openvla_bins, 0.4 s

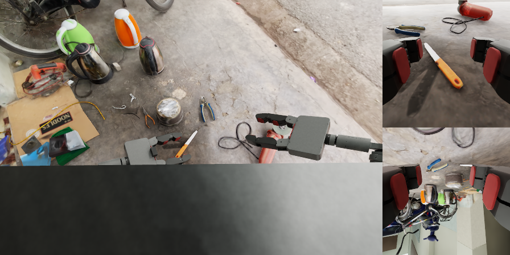R 310 4 892, -72 -14 68, -49 79 -36, 106. L -44 102 972, 86 -17 49, 37 87 -34, 106. Base. Camera 995, 0 -41 -91

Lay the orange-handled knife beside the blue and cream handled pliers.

128 128 128 128 128 128 255 128 128 129 128 127 128 208 128 128 128
